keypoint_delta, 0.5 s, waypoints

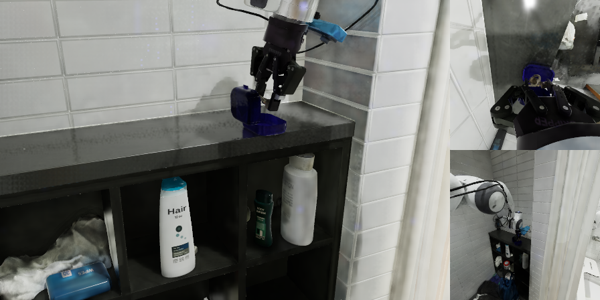R 82 195 792, -22 97 9, 51 19 -84, 50. Camera 545, 0 36 93, 100 1 0

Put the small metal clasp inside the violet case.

R496524500520508467479493533
